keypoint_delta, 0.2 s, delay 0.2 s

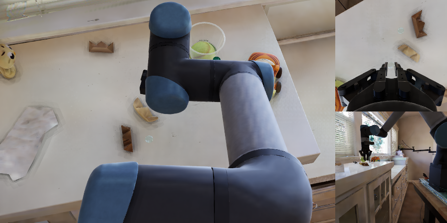R 6 952 528, 0 100 0, -97 0 22, 19. Camera 1004, 0 89 46, 100 0 0

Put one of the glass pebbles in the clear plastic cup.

R551403572483500508519500486
